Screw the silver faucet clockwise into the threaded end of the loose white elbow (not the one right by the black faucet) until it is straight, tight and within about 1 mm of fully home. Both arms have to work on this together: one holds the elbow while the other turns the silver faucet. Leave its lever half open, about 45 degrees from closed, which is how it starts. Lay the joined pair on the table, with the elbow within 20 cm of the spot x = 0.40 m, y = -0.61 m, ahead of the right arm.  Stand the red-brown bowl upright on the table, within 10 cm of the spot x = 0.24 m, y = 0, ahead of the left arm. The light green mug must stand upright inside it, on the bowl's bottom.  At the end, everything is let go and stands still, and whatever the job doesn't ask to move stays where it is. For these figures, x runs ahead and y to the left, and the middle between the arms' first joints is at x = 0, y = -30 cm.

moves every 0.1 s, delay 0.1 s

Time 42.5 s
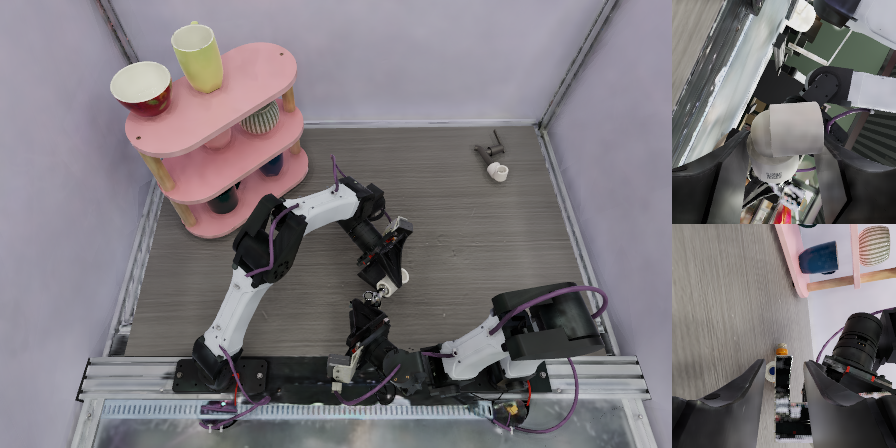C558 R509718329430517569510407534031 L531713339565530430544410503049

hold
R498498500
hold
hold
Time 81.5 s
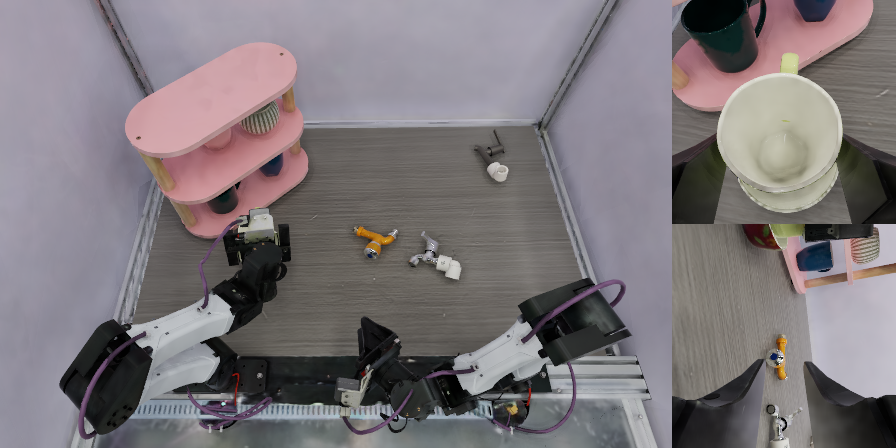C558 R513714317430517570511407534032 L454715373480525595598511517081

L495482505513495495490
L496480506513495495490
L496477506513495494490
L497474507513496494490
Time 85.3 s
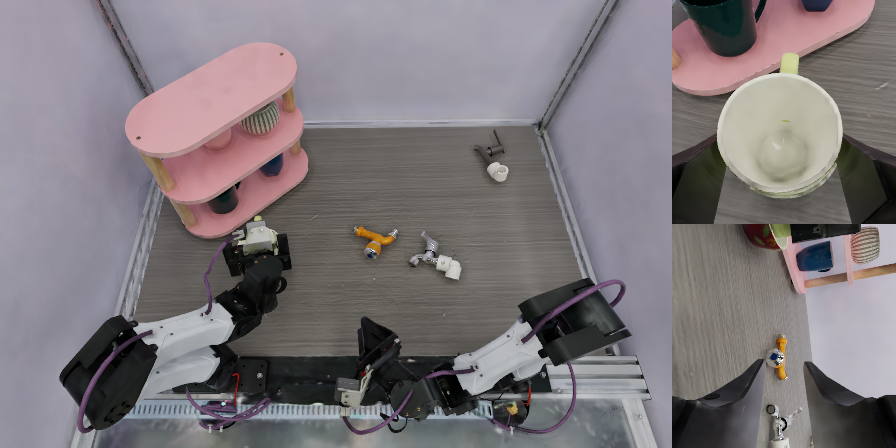C558 R513714317430517570511407534032 L454721370480524595598504520081

L499502501504497499490
L499501500503497499490
L499499500503497499490
L499499499
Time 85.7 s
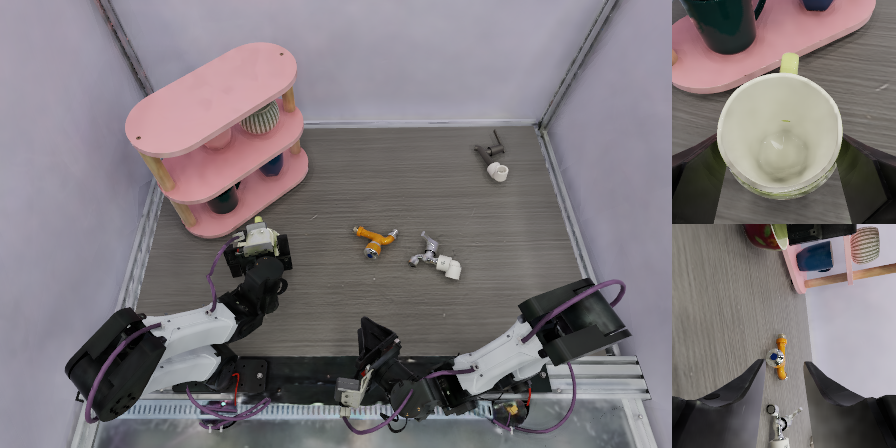C558 R513714317430517570511407534032 L454721371479523595598502521081

L498499499
L498499499502498500514
L498499499502498500507
L499498499501499500506
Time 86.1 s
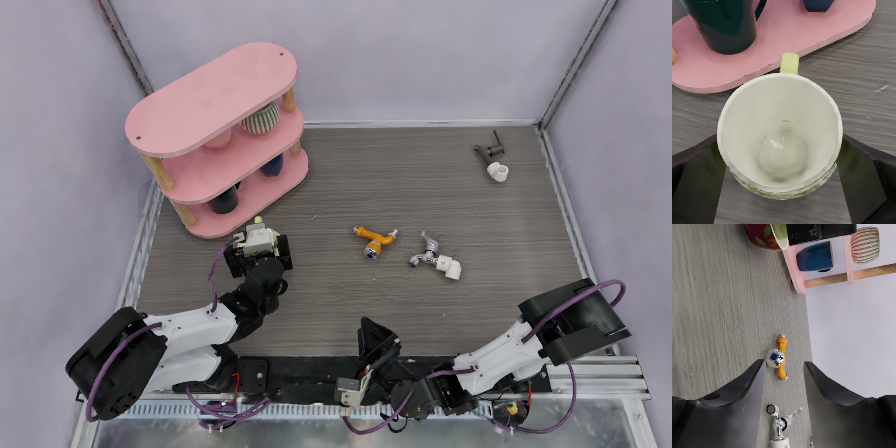C558 R513714317430517570511407534032 L454721371478521595598501522086

L499501498
L498505498498500503500
L498505498497500503500
L499506498497500503500
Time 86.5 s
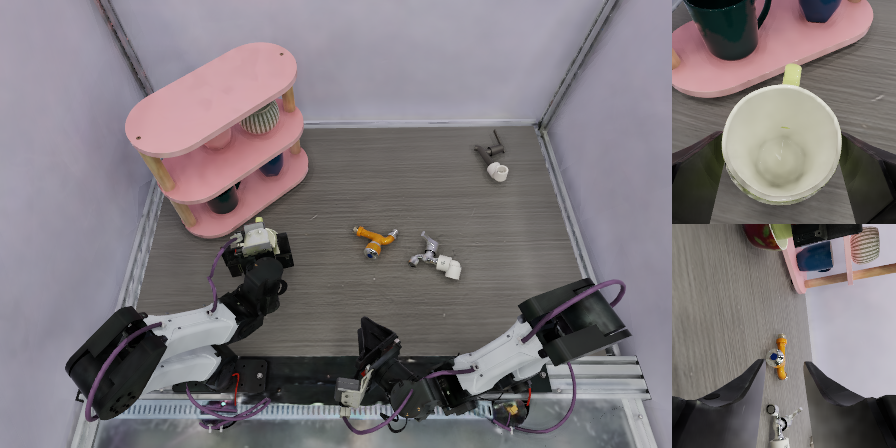C558 R513714317430517570511407534032 L454720371478519596597499523086

L499505498497501502500
L500504494498501502500
L501502491
L503499487
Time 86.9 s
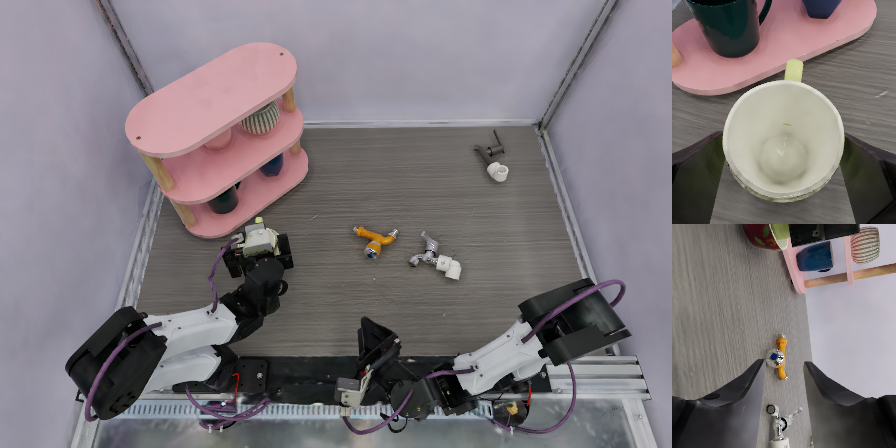C558 R513714317430517570511407534032 L454720370478520595597501522086

L502499484
L500499483
L498499483498497502500
L497496485498497502500
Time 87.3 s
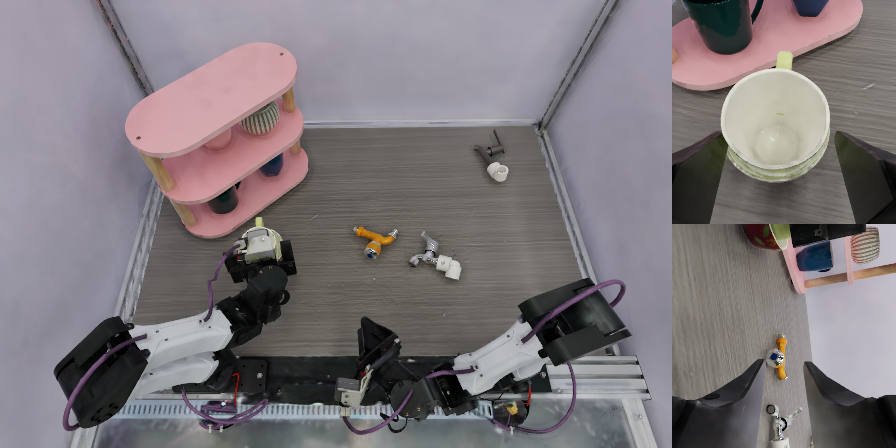C558 R513714317430517570511407534032 L456719365481520596598500520086

L497491487498497502500
L498477489499497501500
L500465489500497500500
L500462489500497500500
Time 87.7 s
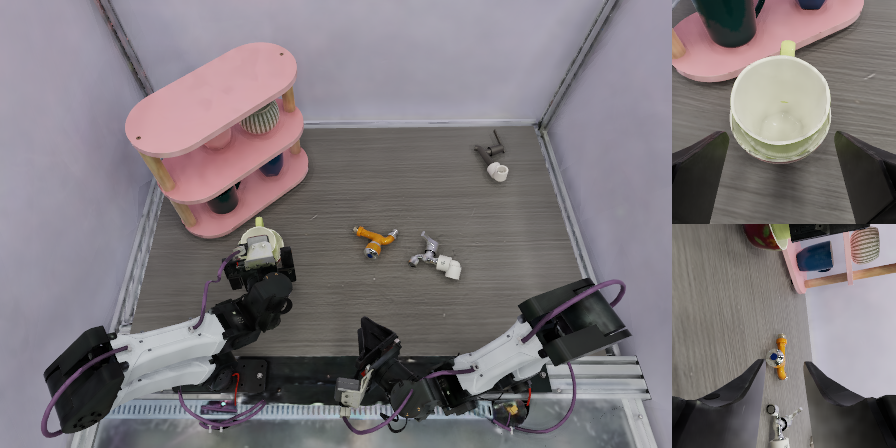C558 R513714317430517570511407534032 L457714361481520596598500520086

L497466488499497502500
L493481491498496504500
L492492494498496504500
L492497497499497503500
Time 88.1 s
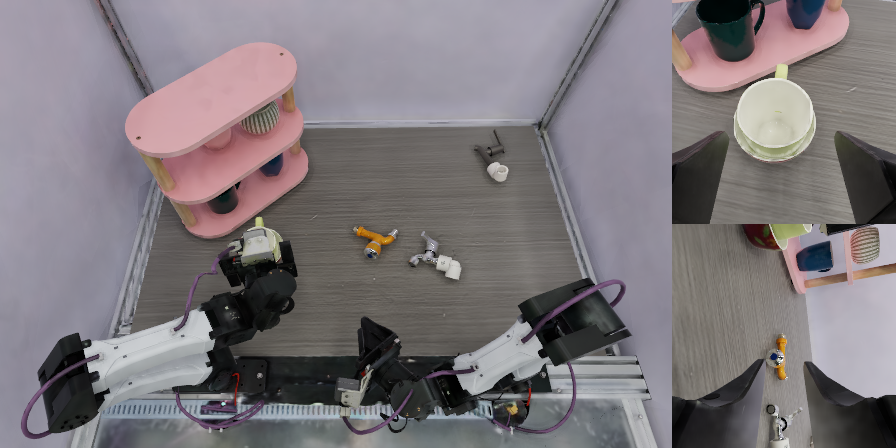C558 R513714317430517570511407534032 L458706359480520596598500520086

L495496499
L497494500
L498494501
L499494501
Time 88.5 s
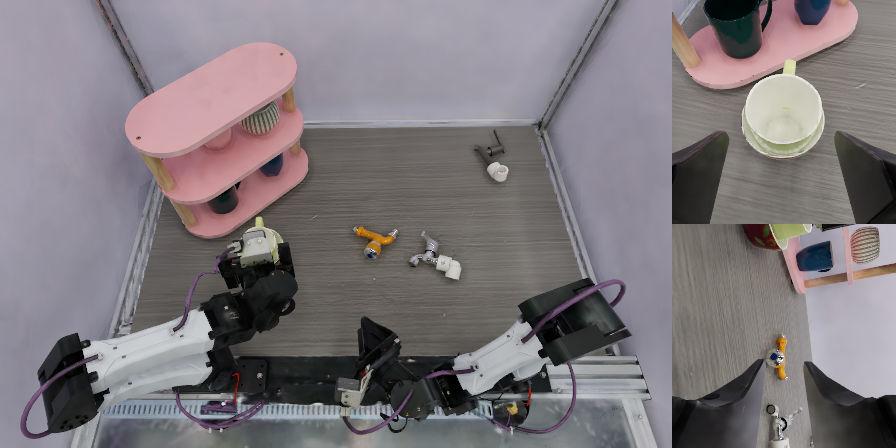C558 R513714317430517570511407534032 L457707358479521595598502521086

L500494501
L500495501
L500498501
hold
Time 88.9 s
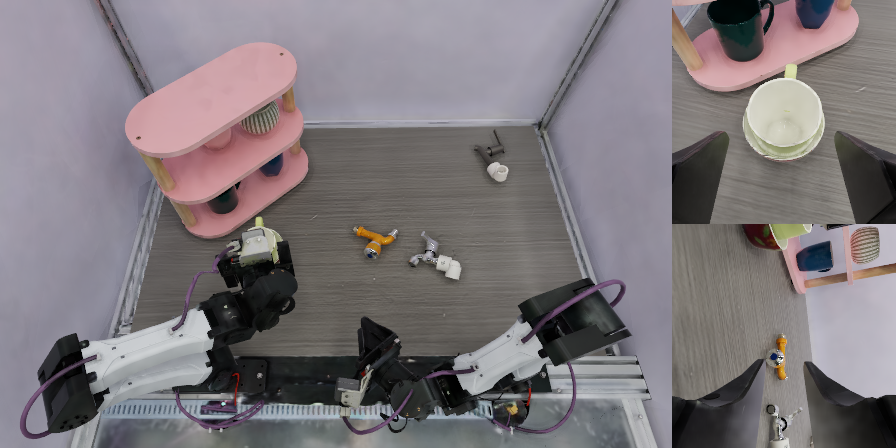C558 R513714317430517570511407534032 L457706358478520595598501522086

hold
hold
hold
hold
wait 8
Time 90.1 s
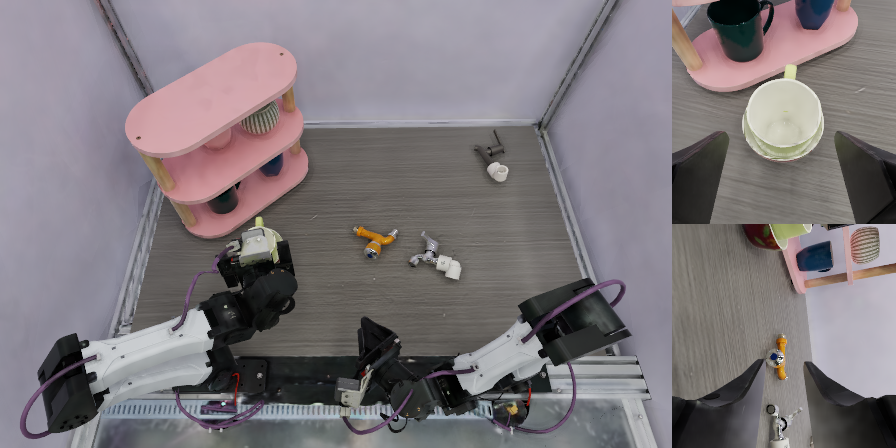C558 R513714317430517570511407534032 L457705358478520596598501522086

done
